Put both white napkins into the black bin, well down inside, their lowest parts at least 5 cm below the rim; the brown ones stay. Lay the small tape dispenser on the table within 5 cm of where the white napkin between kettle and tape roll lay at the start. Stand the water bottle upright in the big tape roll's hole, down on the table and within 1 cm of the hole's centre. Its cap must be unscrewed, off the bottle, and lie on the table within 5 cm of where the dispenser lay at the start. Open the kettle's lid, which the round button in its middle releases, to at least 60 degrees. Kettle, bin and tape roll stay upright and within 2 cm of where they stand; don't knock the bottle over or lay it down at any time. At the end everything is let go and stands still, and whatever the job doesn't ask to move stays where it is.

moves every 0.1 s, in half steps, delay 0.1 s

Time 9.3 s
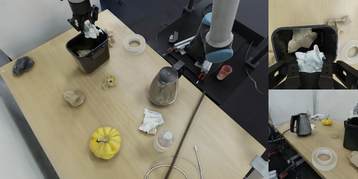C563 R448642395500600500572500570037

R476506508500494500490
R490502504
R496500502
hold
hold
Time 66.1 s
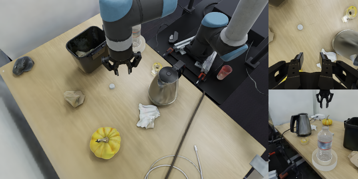C563 R491638339500600500599500516036

R500502500502500500540
R500502500500500500540
R500504498500500500537
R500504498500500500522
R500504498500500500509
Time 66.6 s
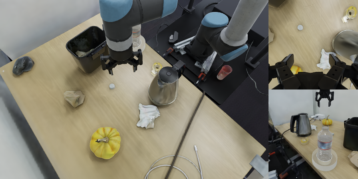C563 R491638339500600500599500516076

R500502500500500498509
hold
hold
hold
hold
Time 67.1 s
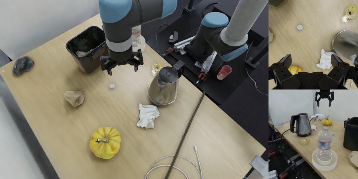C563 R491639339501600500599499516085

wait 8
R502504496
R506516484502506500500
R511532468502514498500
R519554450504524498500
R529576431506534496500
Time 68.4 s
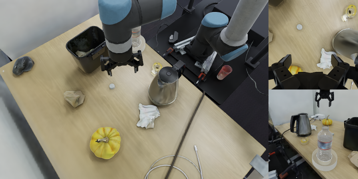C563 R491640337502600500599498512085

R540596415508540496500
R550610403510548494500
R560622395512552494500
R570628393514554496500
R576632395514554496500
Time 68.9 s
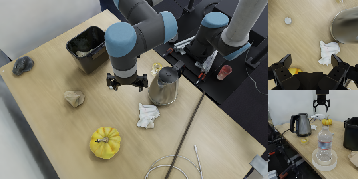C563 R497655323505600504599496488085

R580628401514552498500
R580622411514548500500
R577608423514544500500
R567592437512536500500
R551570453510526500500
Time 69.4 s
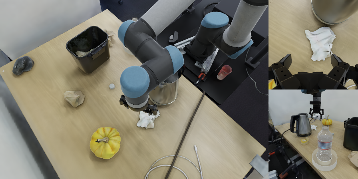C563 R507671311507599509594496465085

R535546469506516500500
R524528484504510500500
R514516492
R510510496
R506508498
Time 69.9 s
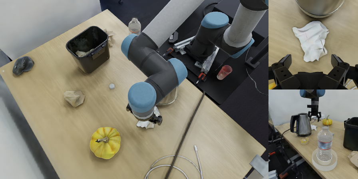C563 R512678307508599511590497456085

R506506498
R504504498
R504504498
hold
hold
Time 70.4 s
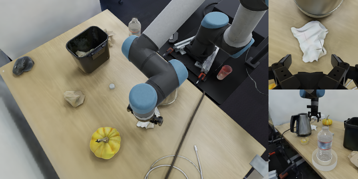C563 R513679306508599512590498456085

hold
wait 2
R502508508498490500500
R504516514498482500500
R508522518498476498500
R506522518498476498500
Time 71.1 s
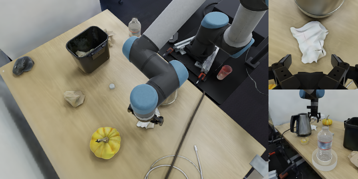C563 R514680307508599512592497460085

R506522518498478498500
R504520518498480500500
R502520516498484500500
R502518514498486500500
R500516514498488500500
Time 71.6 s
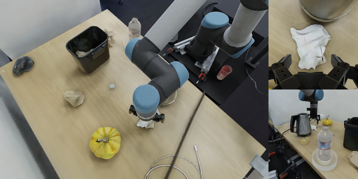C563 R515685309508599512595496471085

R500512510498490500500
R498510510498494500500
R498510508
R498510506
R498510506
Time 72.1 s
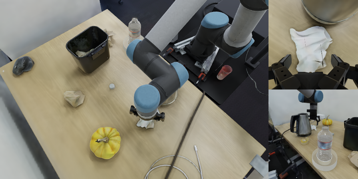C563 R516687310508599512597495475085

R498510504
R498510504
R496510504
R496510504
R496508504
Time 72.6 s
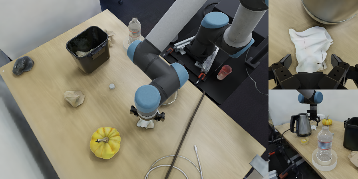C563 R516689310507599512597496475085

R498508504
R498508504
R498508504
R498508504
R496508502
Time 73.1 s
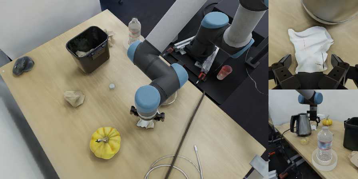C563 R516690311507599512597496475085

R496508502
R496508502
R498508504
R498508504
R498508504
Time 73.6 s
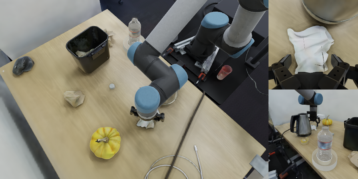C563 R516691311507599512597496475085

R496506504500500500460
R496504502500500500460
R496504502500500500460
R496502502
R496502502500500500463
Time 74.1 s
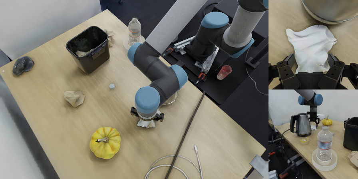C563 R516692311507599511597496475060

R498502504500500500477
R502496502500500500481
R502500504500500498484
R508494502500500498487
R512492500502500498491
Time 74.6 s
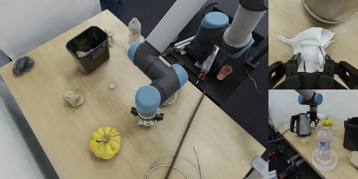C563 R515690310506599511597497475040

R514490500
R514492500
R512492500
R508494500
R506496500
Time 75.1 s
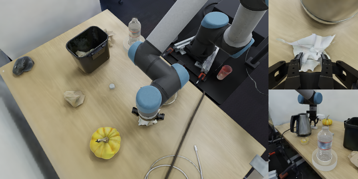C563 R517689310507599512597496475037

R504496500
R504496500
R504496500
R504496500
R504496500
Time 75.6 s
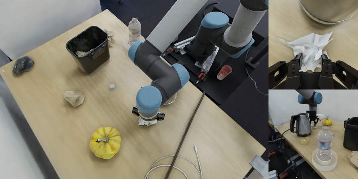C563 R517689310507599512597496475037

R504496500
R504496500
R504496500
R504496500
R504496500
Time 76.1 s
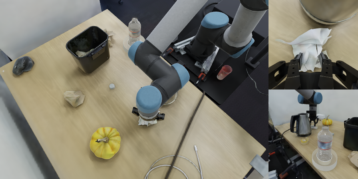C563 R517689310507599512597496475037

R504496500
R504496500
R504496500
R504496500
R502498500
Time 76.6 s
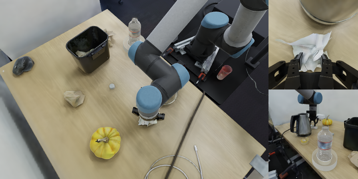C563 R517689310507599512597496475037

R502498500
R502498500
R502498500
R502498500
R502498500
R502498500
R502498500
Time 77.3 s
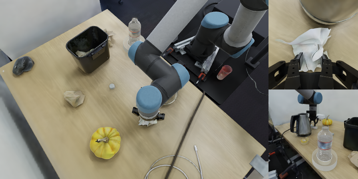C563 R517689310507599512597496475037

R502498500
R502498500
R502498500
R502498500
R502498500
R502498500
R502498500
R502498500
R502498500
R502498500
R502498500
R502488500502500504500
R500480500504500508500
R498478500504500508540
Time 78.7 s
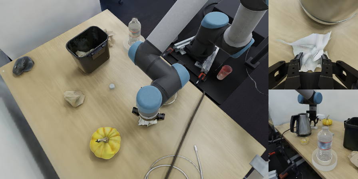C563 R517689310507599512597496475037

R496480500502500506540
R496482500502500504540
R496486500500500504540
R498488498500500502537
R498490498500500502521
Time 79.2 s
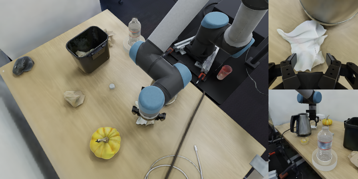C563 R516688311504599514597499475076

R498490498498500502509
R498490498498500502509
R500492498
R500494498
hold
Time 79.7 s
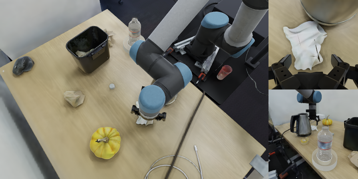C563 R516687311504599513597500475085

hold
hold
hold
hold
hold
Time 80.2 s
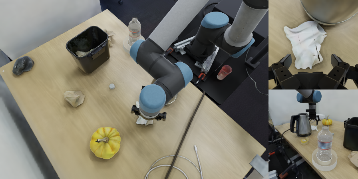C563 R516686311503599513597500475085

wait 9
R498502502504496498500
R496502502506494498500
R496502504508492498500
R494502504508490498500
R494502504510490500500
R492502504510488500500
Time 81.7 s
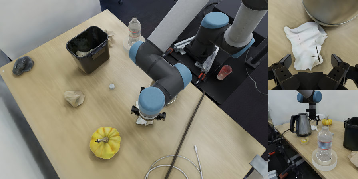C563 R516687311504599516598500478085

R492502504510490500500
R492502506508490500500
R494502506508490498500
R494502504508490498500
R494502504508490498500
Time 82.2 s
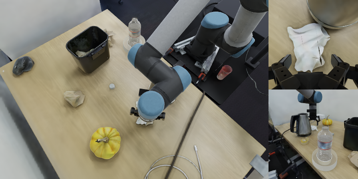C563 R515688312504598521599500483085

R494504504508490498500
R492504504508490498500
R494502504508492500500
R494502502506494500500
R496504502
